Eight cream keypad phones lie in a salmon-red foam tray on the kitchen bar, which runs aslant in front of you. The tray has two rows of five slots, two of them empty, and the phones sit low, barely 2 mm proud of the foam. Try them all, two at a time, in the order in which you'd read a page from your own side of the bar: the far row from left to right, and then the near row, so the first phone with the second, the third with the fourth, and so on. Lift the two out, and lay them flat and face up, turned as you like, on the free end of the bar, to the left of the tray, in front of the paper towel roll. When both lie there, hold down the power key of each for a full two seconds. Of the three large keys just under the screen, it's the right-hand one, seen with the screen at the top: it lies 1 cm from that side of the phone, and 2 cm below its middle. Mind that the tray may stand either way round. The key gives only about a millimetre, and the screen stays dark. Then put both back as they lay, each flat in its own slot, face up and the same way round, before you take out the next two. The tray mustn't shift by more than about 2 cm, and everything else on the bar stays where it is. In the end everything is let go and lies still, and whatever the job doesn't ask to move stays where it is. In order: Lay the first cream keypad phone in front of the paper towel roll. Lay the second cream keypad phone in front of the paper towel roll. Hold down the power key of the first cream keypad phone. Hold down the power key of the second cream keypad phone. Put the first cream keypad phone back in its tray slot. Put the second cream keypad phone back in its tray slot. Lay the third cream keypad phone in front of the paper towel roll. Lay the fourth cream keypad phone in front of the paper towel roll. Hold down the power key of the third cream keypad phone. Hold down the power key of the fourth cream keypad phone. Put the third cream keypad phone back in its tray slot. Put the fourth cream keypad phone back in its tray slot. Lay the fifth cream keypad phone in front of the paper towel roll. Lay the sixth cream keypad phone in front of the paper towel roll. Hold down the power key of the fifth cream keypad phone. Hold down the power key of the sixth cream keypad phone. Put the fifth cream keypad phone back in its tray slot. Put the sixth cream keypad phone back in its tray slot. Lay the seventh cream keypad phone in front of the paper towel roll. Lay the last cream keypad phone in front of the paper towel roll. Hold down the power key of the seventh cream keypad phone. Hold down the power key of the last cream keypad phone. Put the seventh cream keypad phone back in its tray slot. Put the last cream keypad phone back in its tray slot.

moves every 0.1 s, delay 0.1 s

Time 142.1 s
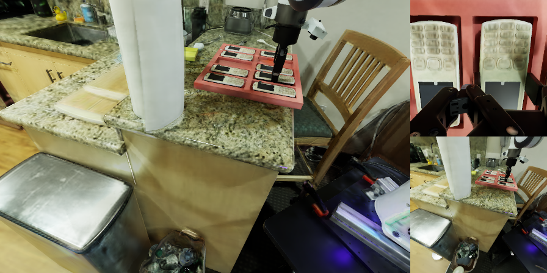C541 R569580417501600498470499405055e628461331

R499504501
R499504501
R499504501
R500504501
R500504501
R500502500501500501514
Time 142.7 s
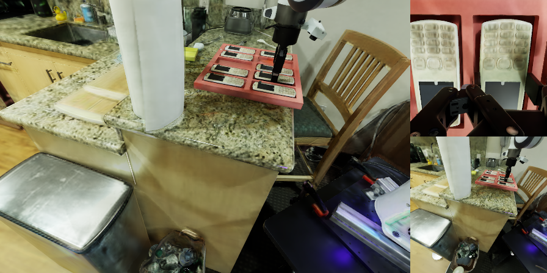C541 R569580417501600499470499405055e628461331

R500500499501500501512
R500491499501500501533
R500482499501500501532
R505475516501500501532
R510469533501500501531
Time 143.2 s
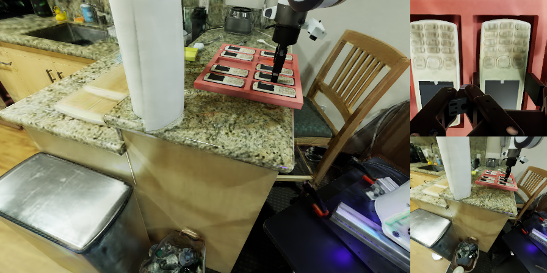C541 R569580418501600499470500405067e628461331

R517477548500499500511
R521489556
R517509546498497500500
R510525534497497499500
R503528518497497499500
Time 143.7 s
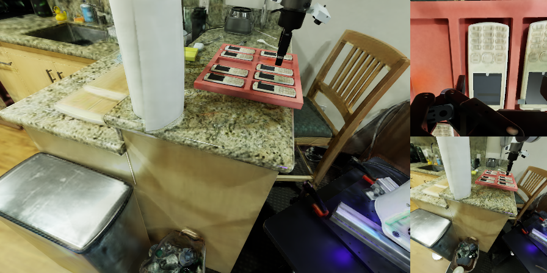C541 R575573433500600502468502405087e628462335

R498525511498496500500
R497516507499496500500
R498509506500496501500
R498504505500497501500
R498501504500497501500
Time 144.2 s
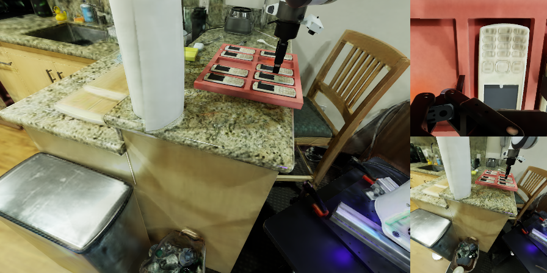C541 R575581436501600500469500405087e626465341

R499500504500497501500
R499500504500497501500
R499501504500497501500
R499501504500497501500
R499501503
R499501503
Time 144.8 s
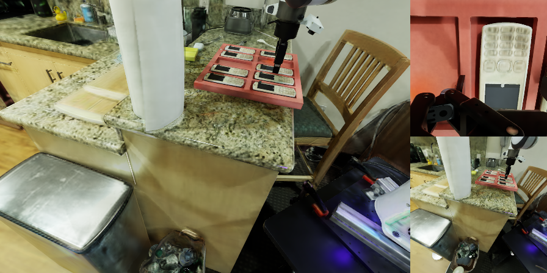C541 R575581436501600500470500404087e626465341

R498501501
R498501500
R497500499
R498500499
hold
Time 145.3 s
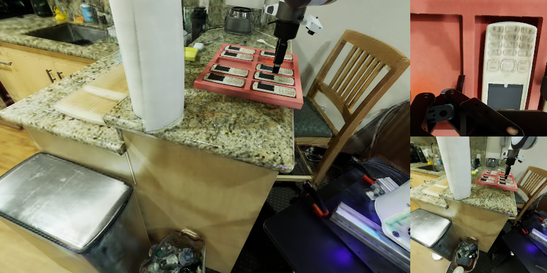C541 R575581437500600500471500404087e625465342

hold
hold
hold
R500500499500500500460
R500501499500500500460
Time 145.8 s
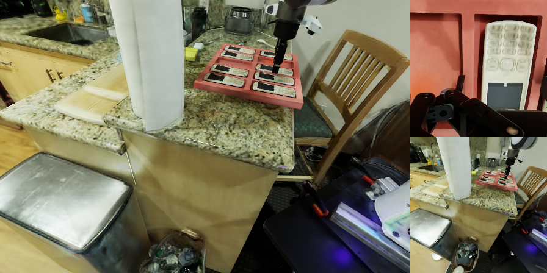C541 R575581437500600500471500404087e625465342

R500501499500500500460
R500502499500500500460
R501502498500500499460
R502504499500500499460
R503505499500500499460
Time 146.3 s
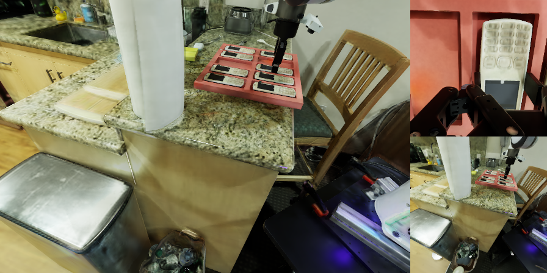C541 R574580437499600500471500404055e625465341

R503505499500500499460
R503495499
R503484499
R498472488
R494461477
R484464452
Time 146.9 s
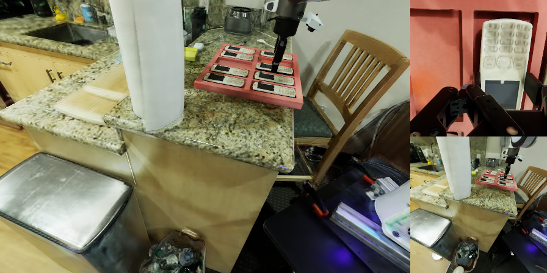C541 R573577436499600500472500404055e626464339

R476470431
R472481414
R473490405500503499490
R477494404500503498490
R479495407501503499490
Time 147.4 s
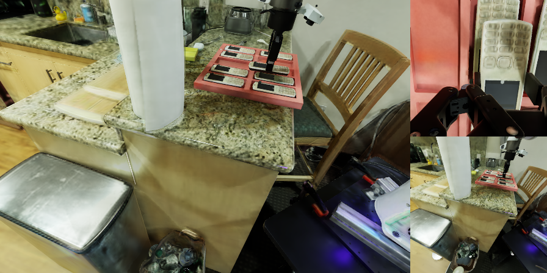C541 R559571410499600498474498403055e629460327

R480495410502503499490
R480496413502504499490
R479496415503504499490
R479497416503504500490
R479497418503503500490
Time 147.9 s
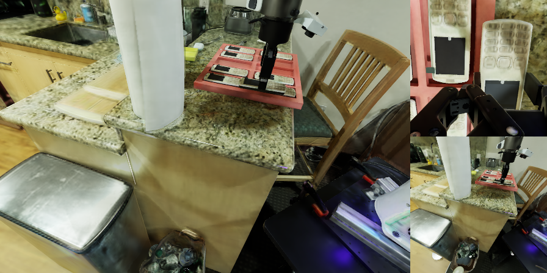C541 R547570381500600497474498403055e634458315

R479498420503503500490
R481502427503504499490
R482506433503504499490
R489518450503504500490
R494528464503504500490
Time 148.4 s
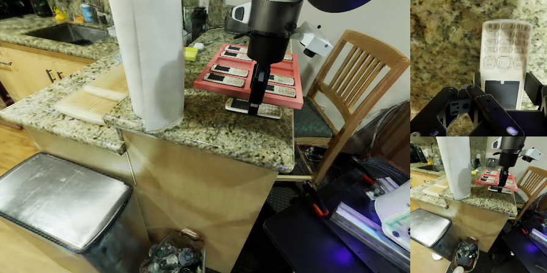C541 R535571349500600498474498403055e635458308

R501532482502504499490
R504532493501503499490
R504528499501503499490
R504523501502503499490
R504515501502503499490
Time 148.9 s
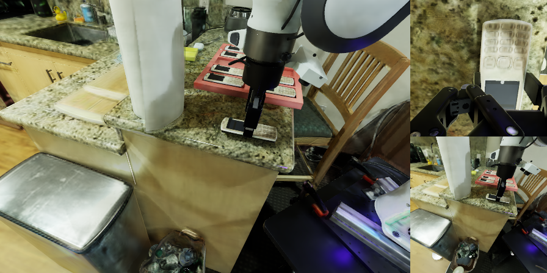C541 R534580344499600498473498404055e633458309

R504509501503502499490
R504504501503502499490
R504503502503502499490
R505503502503502499490
R505503501503502499490
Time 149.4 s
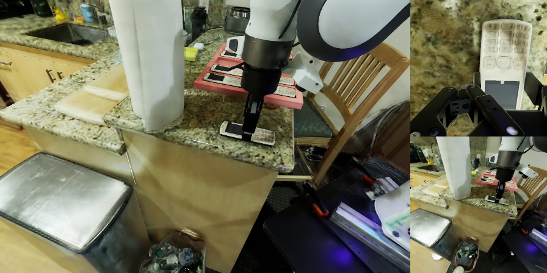C541 R534583344499600497473497404055e631458310

R505503502503502499490
R505502502
R505502502
R505502502
R506502502
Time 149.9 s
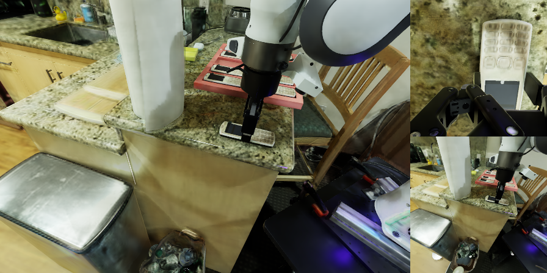C541 R534583344499600500471500404055e631458310

R505502502
R505502502
R503500500500500499514
R500498498500500499512
R500490498500500499533
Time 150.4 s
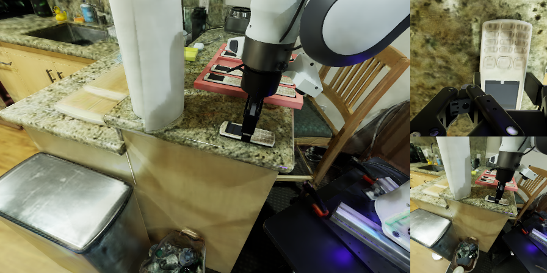C541 R534583344499600500471500404058e632458309

R499480498500499499527
R503468511500499499519
R509458525500499499509
R518462549
R525471567
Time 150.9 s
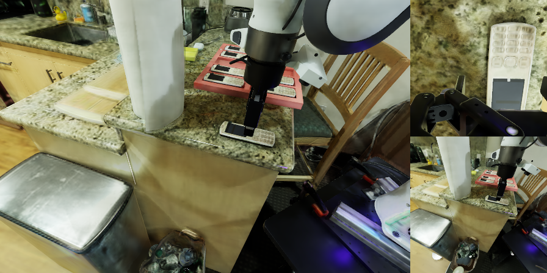C541 R536578348500600501469501405088e634458308

R530481578498498500500
R531489581497497500500
R530492580497497499500
R527494580497496499500
R524495580497496499500
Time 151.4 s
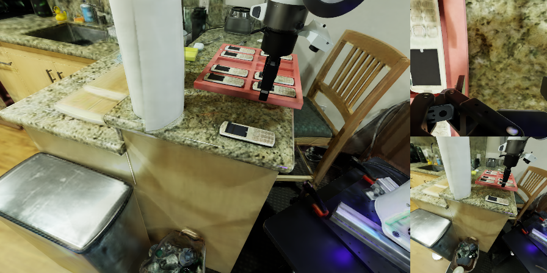C541 R550573378500600503468503405088e636458311

R522496582496496499500
R522497583496496499500
R522498585496497499500
R523498586496497499500
R523499587496496499500
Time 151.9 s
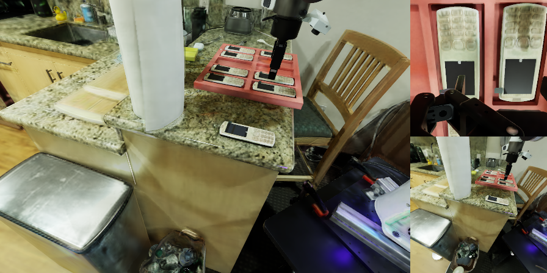C541 R563572408500600503468503405088e632459322

R523499588497496499500
R523499589497496499500
R523499590497496499500
R523499591497496499500
R522499590497496500500
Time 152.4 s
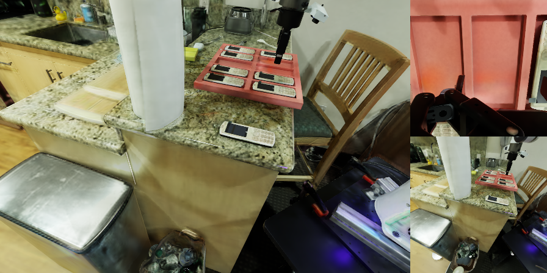C541 R577572442500600503468503405088e627465341

R521500589497497500500
R517503581497497500500
R513506574497497501500
R504514555497496501500
R498520539497496501500
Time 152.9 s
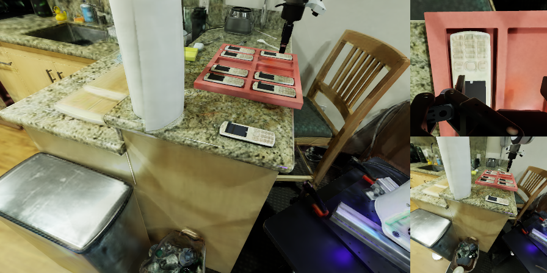C541 R588573468502600503468503405088e624473357

R492520522497496502500
R489517512497497502500
R489509508498497502500
R490504507498497502500
R490500507499497502500
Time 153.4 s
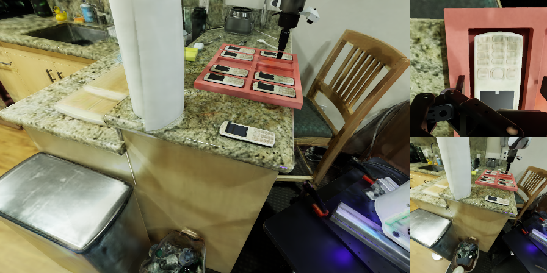C541 R589581474502600501468501405088e623480365

R490498506499497502500
R490497506499497502500
R490497505499497502500
R490498505499497502500
R490498505499497502500
R492498504499497502500
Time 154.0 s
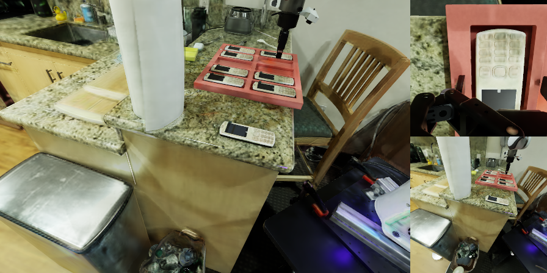C541 R588581475501600501469501405088e622480365

R495499502
R498499501
hold
hold
hold
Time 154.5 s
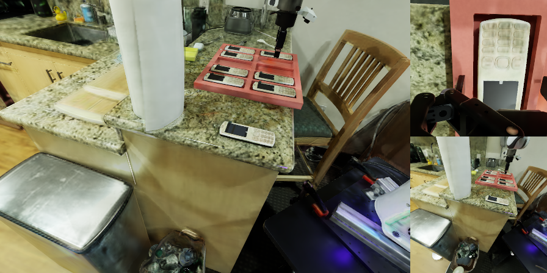C541 R586581476500600500471500404088e621481366

hold
hold
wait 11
R500501498500500500460
R500501499500500500460
R500502499500500500460
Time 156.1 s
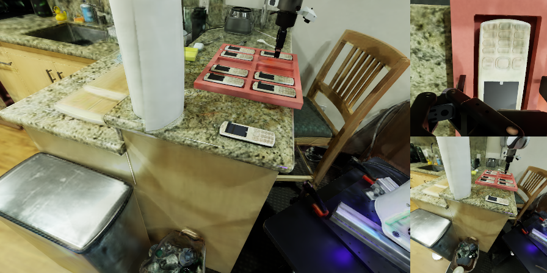C541 R586581476500600500471500404080e621481366

R500502499500500500460
R501503500500500500460
R501506500500500500460
R501506501500500500460
R501507501500500500460
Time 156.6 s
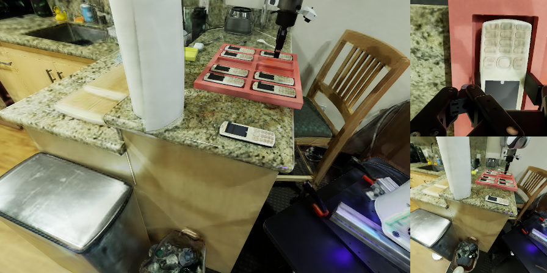C541 R586580475500600500471500404055e621481366

R501496501
R501485501
R496473488
R491462476
R480465452
R472474430
R467486414
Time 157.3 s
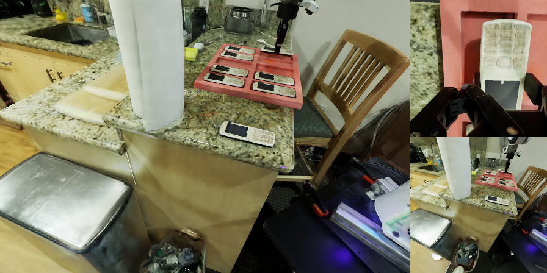C541 R583573469500600499472499404055e622477361

R467493407
R470496408503502499490
R473497409504502499490
R475497411504502499490
R476496413505502499490
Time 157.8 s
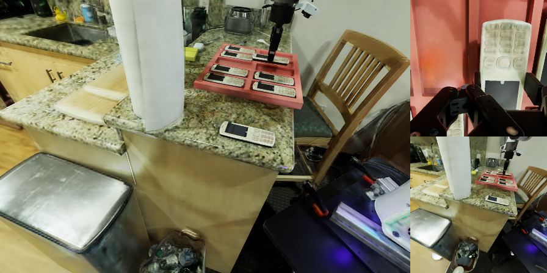C541 R566571433499600496472496404055e625465340

R476495415505501499490
R475495416505501499490
R474495417505501499490
R473495418505502500490
R472496419505502501490
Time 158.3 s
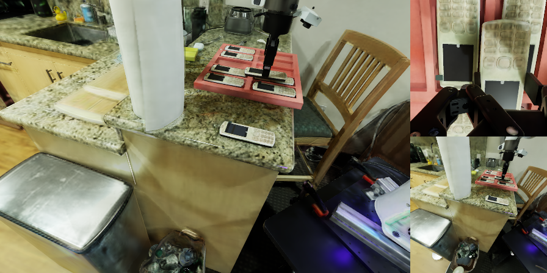C541 R554571400501600496473497404055e629460324

R470496420504502501490
R472499425504502501490
R473502430504502502490
R479514447504503502490
R484524461503503502490
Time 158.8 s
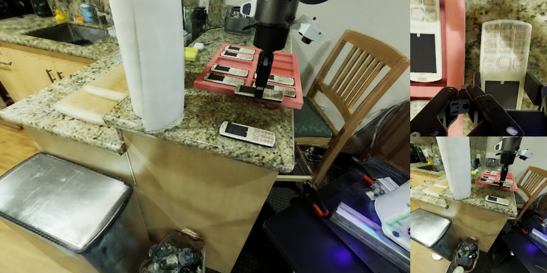C541 R544572373502600497473498404055e633458314

R491528480503503502490
R495529493502502502490
R495525500502502501490
R493521503
R492514503
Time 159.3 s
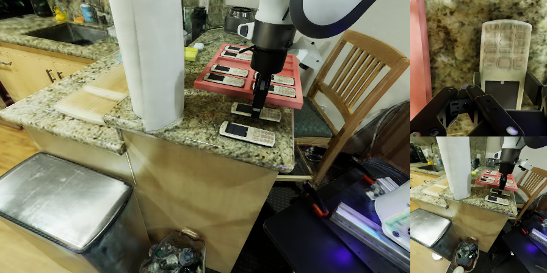C541 R543581365501600498472499404055e632458313

R492507504
R492504504
R492504504
R492504504
R492504504
R492504504
R492504504
R496502501502501501514
R500500498502501501512
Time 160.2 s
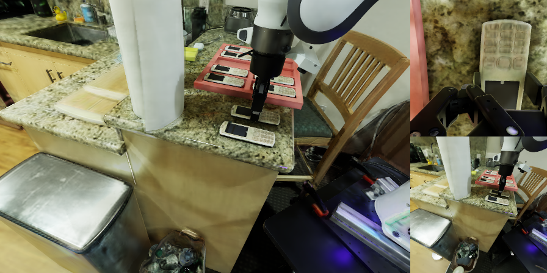C541 R543583364501600498472498404055e631458314

R500491498502501501514
R500481498502501501508
R497477481503501501500
R495476462
R494482453502501501460
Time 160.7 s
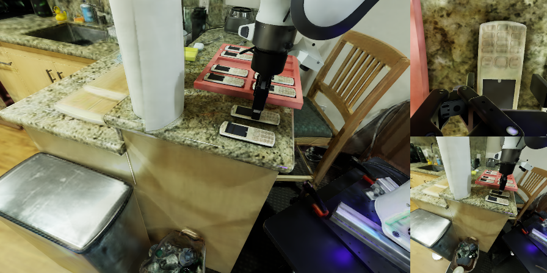C541 R543580363501600498472498404069e633458312

R496490451502501500460
R500497464502502500460
R501501475502502500460
R502503487502502500460
R500503493501502500465
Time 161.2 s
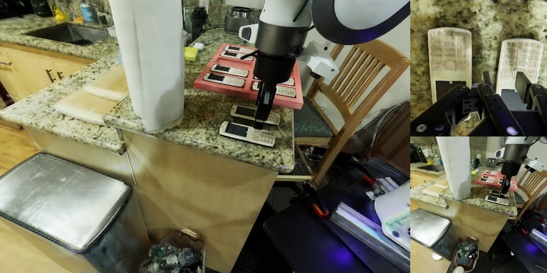C541 R541578348501600499472499404030e637458306

R499502497502502501475
R497500498502502501485
R497499499
R496499499
R496499499
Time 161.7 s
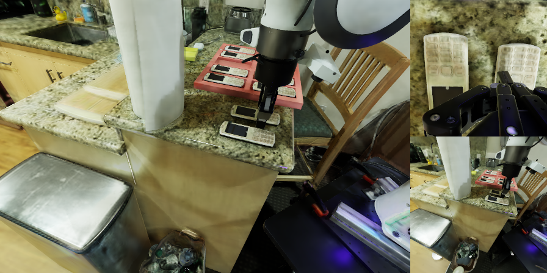C541 R542579347502600498472499404000e637458306

R496499499
R497499499
hold
hold
R501499502
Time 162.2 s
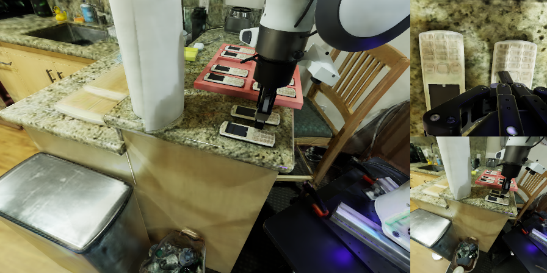C541 R541579346500600499470500404000e637458305

R501499503
R501500503
R501500502
R501500502
hold
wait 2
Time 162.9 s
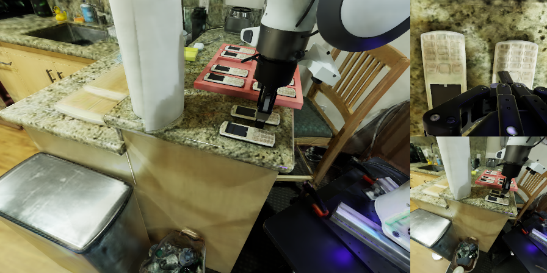C541 R541579346500600500470500405000e638458305

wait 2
R500505501
R500509501
R500513501
R499516501
R498515500
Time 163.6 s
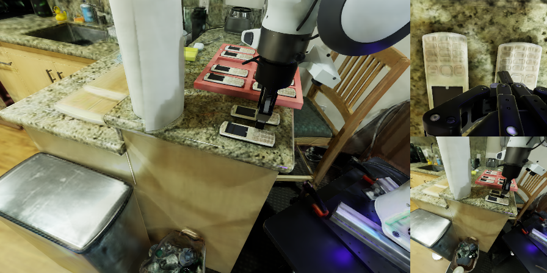C541 R542580347500600501471501404000e638458305

R497513500
R497510500
R497509500
R497509499
R497509499
R497509499
R497509499
R497509499
R497509499
R497509499
R497509499
R497509499
R497509499
R497509499
R497509499
R497509499
R497509499
R497509499
R497509499
R497509499
R497509499
R497509499
R497509499
R497509499
R497509499
R497509499
R497509499
R498497499
R500484498
R506482513
R512481529
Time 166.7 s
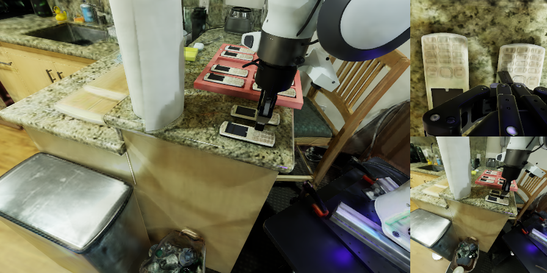C541 R542581347500600502470501404000e637458305

R518485542
R521489549498498499500
R518494542497497499500
R514497533497497499500
R508499522497497499500
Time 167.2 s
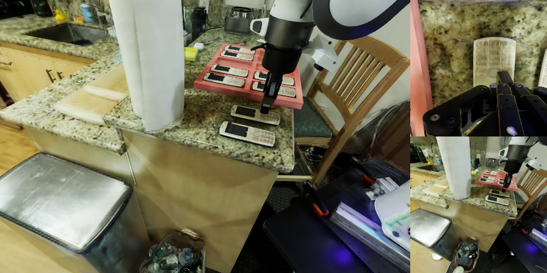C541 R548577362499600502469502405000e639458306

R504501514497496499500
R501503509497496499500
R499503506497496499500
R498502505498497499500
R497501504498497499500
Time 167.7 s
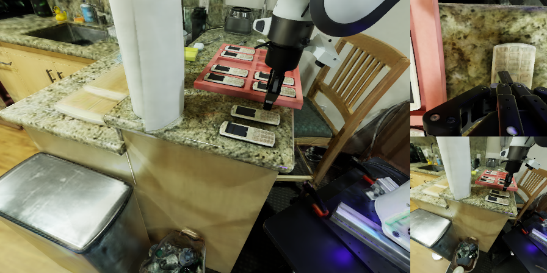C541 R551579366500600502470502405000e638458307

R496499504498498500500
R496499504
R496499504
R496499503
R497500501
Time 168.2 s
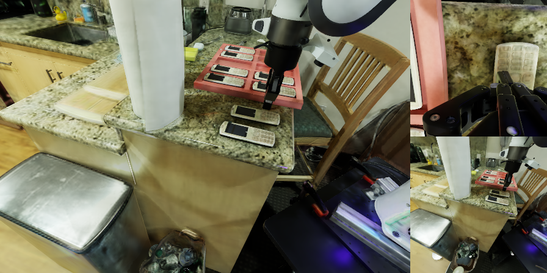C541 R550578368500600501471501404000e638458308

R498500499
R499500497
R500499496
R501499496
R501499497
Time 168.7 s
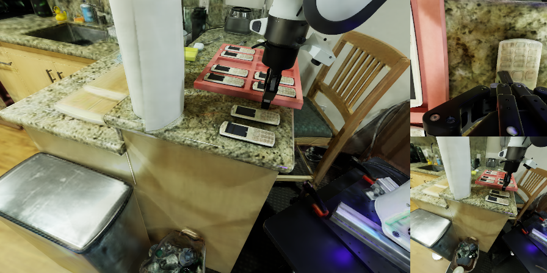C541 R549579368500600500472500404000e637458309

R501499498
R501499499
hold
hold
R501499499
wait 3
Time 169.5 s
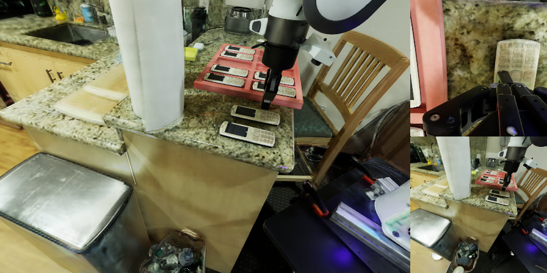C541 R549579368500600500472500404001e637458309

hold
hold
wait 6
R500504500
R500509501
R499513501
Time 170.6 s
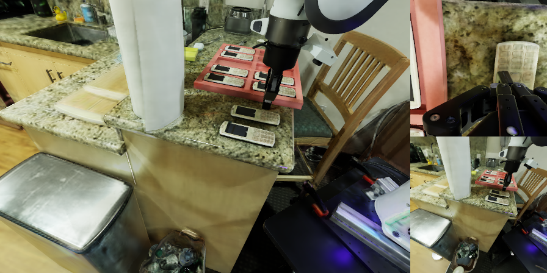C541 R550579367500600500472500404000e637458309

R498516502
R496514503
R495513503
R494510503
R493509503
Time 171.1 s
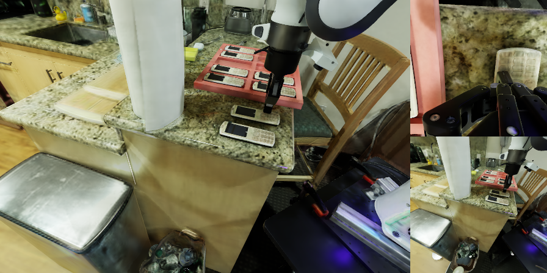C541 R551581367501600499472500404001e637458309

R493509503
R493509503
R493509503
R493509503
R494508503
R495508502
R496508502
